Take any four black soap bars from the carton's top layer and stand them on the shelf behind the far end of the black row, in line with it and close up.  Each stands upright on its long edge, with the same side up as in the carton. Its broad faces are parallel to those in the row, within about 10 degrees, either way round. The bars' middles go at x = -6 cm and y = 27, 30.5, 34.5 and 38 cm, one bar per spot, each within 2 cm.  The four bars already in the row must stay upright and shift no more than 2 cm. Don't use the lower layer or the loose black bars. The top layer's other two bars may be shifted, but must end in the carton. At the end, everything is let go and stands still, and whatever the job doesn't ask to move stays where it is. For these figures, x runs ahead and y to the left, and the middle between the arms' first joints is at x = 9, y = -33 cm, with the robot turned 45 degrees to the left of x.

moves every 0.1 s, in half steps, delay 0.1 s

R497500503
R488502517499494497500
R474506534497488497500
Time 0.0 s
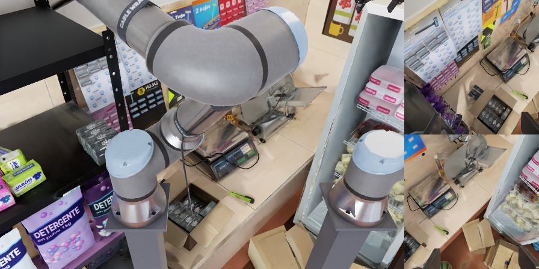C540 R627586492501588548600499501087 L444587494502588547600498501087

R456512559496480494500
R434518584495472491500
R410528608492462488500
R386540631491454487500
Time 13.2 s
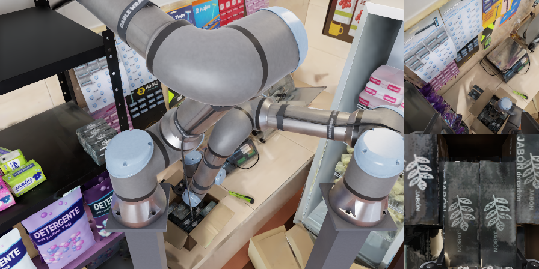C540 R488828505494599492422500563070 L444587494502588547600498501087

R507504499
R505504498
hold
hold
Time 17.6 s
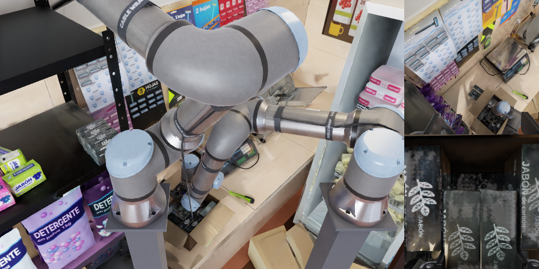C540 R485829500493599492422500563070 L444587494502588547600498501087

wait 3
R504464502
R506426505
R508390506
R508366510
R504352511
R501344513497502501490
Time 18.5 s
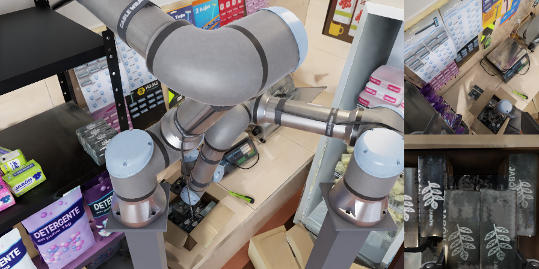C540 R485818501493599492422500563070 L444587494502588547600498501087

R480338520493502506490
R464334526489504510490
R447332531485504515490
R436332535481506518490
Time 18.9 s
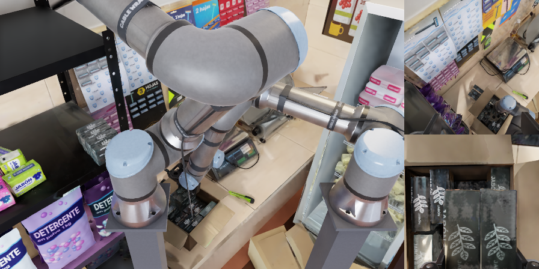C540 R483799503491599489423500563070 L444587494502588547600498501087

R448372527485504513490
R444372527483504514490
R441368528483504514490
R432354533481506518490
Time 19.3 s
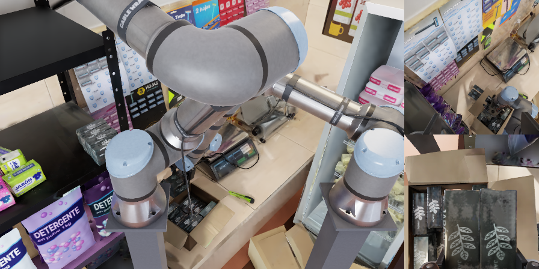C540 R477781507485597483424500565070 L444587494502588547600498501087

R424342538480506520490
R440376530485504515490
R439372529485504515490
R438366531484504517490
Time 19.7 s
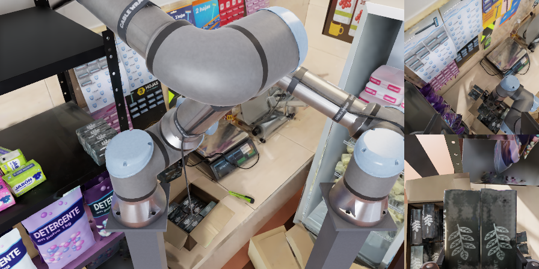C540 R468764511478594476425500567070 L444587494502588547600498501087

R430354534481506518490
R424340538480506520490
R440374530485504515490
R440370530485504515490
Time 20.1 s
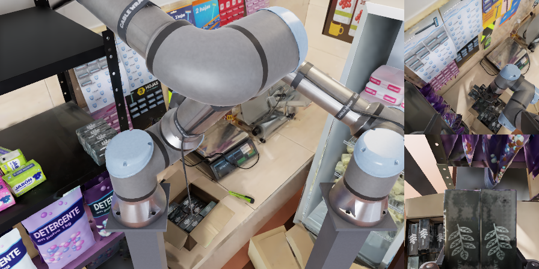C540 R460748515471591469427499568070 L444587494502588547600498501087

R438366531485504515490
R431354532482506516490
R424342534481506518490
R440374526485506515490
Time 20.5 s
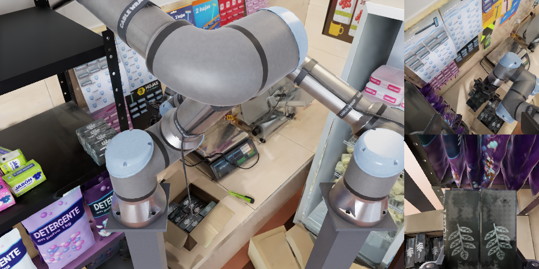C540 R453732518465586464428500570070 L444587494502588547600498501087

R434372516485504515490
R428368509485504513490
R416360491487504514490
R405350477488504512490
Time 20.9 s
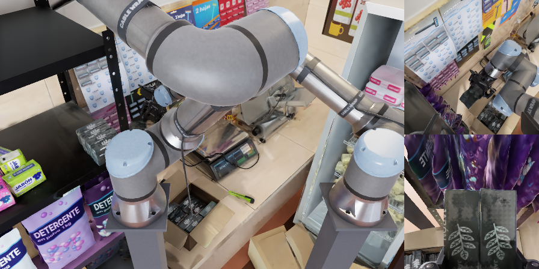C540 R445717521459581459430500571070 L444587494502588547600498501087

R424384475491502509490
R419388457493502506490
R414392442496500505490
R405388424
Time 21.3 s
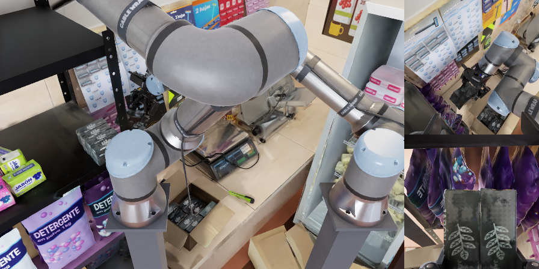C540 R434700517455577456431500572070 L444587494502588547600498501087

R397384408
R420410425
R418410419
R415410416
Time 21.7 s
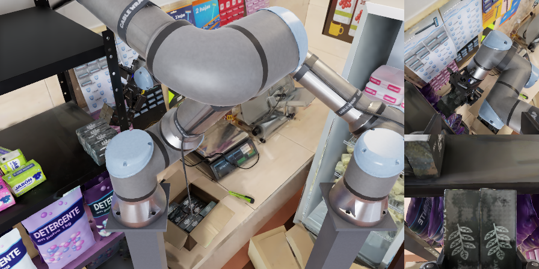C540 R424689509454577455430500572070 L444587494502588547600498501087

R432428432
R450448451
R469468471
R483482484
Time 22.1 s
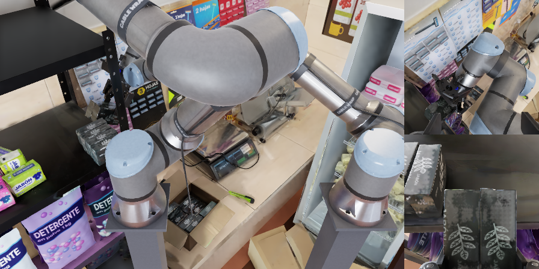C540 R416680501454577455430500572070 L444587494502588547600498501087

R491490491
R495494496
R497496497
hold
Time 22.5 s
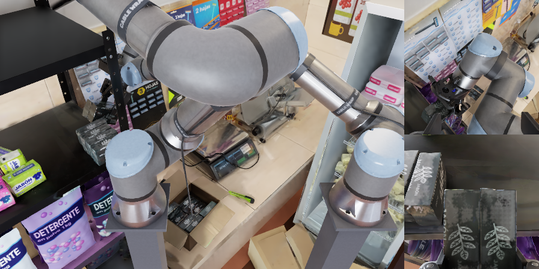C540 R414679500454577455430500572070 L444587494502588547600498501087

hold
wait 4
R493502492
R485502485
R478502477
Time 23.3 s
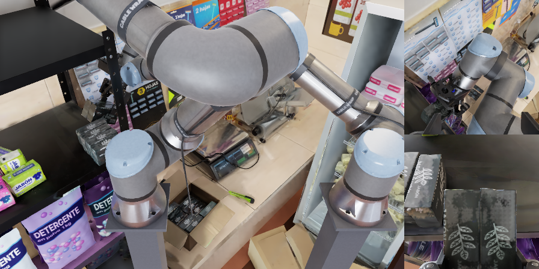C540 R414678499454577456430500572070 L444587494502588547600498501087

R473502472
R469502471
R471502472497500501490
R471500472494500504490
